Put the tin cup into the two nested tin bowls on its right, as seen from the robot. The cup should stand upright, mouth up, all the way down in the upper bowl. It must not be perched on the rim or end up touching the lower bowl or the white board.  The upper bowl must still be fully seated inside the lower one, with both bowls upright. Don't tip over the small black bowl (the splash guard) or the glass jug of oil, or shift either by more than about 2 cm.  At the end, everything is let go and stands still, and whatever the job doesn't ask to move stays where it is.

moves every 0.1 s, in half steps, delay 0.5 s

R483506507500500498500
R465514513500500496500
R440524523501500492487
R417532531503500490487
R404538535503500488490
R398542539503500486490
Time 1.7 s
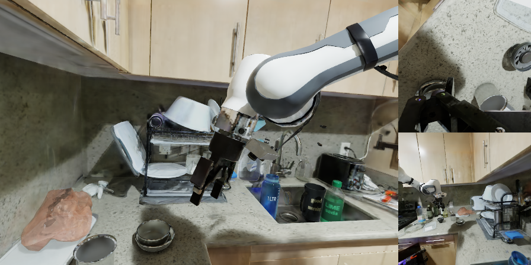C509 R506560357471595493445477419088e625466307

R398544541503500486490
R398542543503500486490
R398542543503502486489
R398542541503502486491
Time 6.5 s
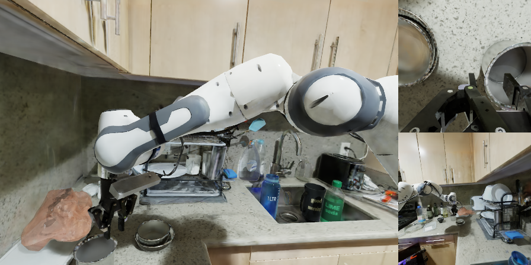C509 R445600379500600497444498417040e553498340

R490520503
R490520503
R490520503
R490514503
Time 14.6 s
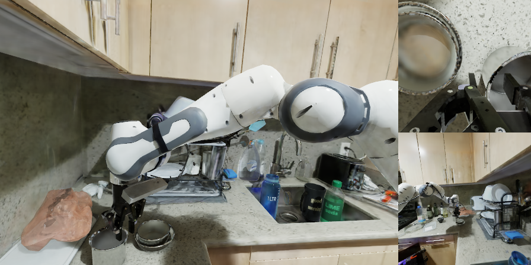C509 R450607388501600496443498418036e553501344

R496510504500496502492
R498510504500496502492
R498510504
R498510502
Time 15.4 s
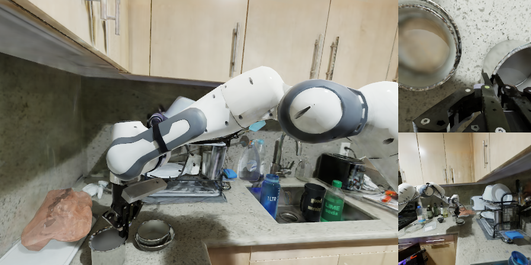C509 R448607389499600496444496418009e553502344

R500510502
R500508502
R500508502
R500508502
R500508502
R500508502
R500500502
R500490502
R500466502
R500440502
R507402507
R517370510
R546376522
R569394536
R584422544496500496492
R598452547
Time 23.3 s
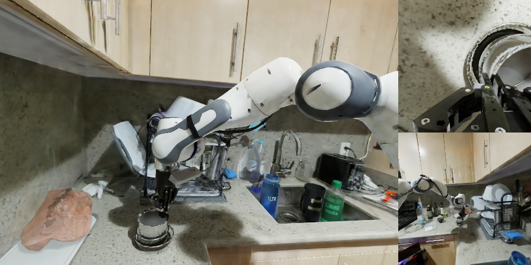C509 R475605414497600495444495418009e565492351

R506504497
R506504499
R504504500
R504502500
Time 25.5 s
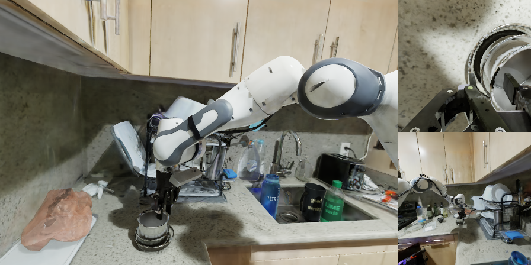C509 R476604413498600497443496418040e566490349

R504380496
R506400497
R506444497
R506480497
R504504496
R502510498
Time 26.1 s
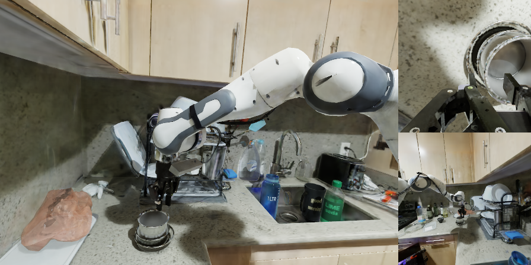C509 R475591414497600497443496418040e568488348

R502510498
R502510498
R502510500
R500508500
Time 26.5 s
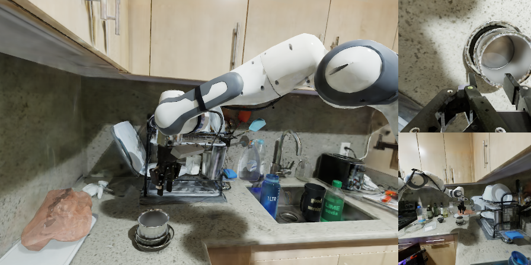C509 R475582413497600497443496418040e571485346

R500504500
hold
hold
hold
hold
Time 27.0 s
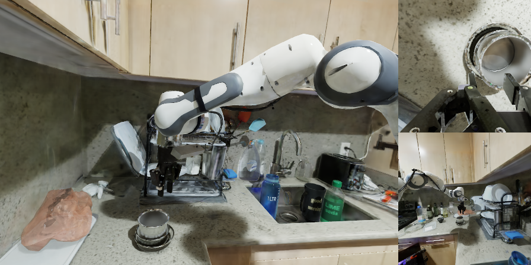C509 R476584413498600497443496418040e571485346

hold
hold
hold
hold
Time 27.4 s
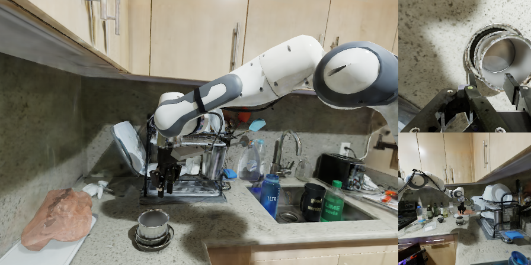C509 R476584413498600496443496418040e571485346

hold
hold
hold
hold
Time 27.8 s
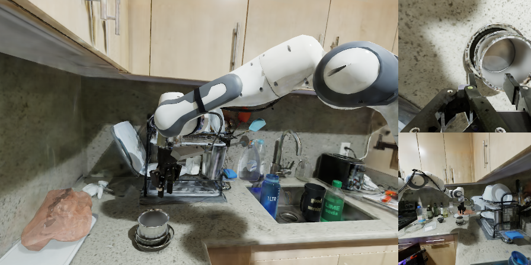C509 R476584413498600497443496418040e571485346

hold
hold
hold
hold
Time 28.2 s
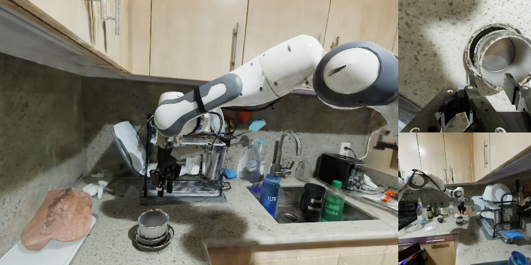C509 R476584413498600497443496418040e571485346

hold
hold
hold
hold
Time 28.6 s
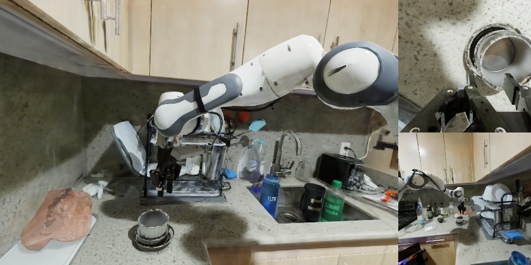C509 R476584413498600497443496418040e571485346

done
